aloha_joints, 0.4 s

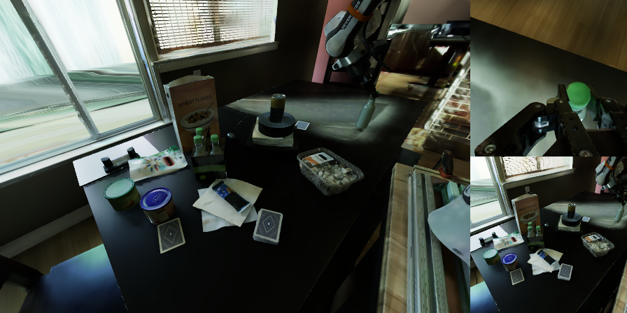R joints -34 35 -18 -101 -29 113 -47, 259 -532 196, -64 -16 -75, -23 97 -1, 26. Camera 249 431 463, 51 -63 -59, -80 -60 -4
[-0.599, 0.611, -0.323, -1.770, -0.500, 1.974, -0.818, 0.29]

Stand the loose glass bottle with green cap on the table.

[-0.654, 0.773, -0.321, -1.571, -0.452, 1.929, -0.857, 0.12]
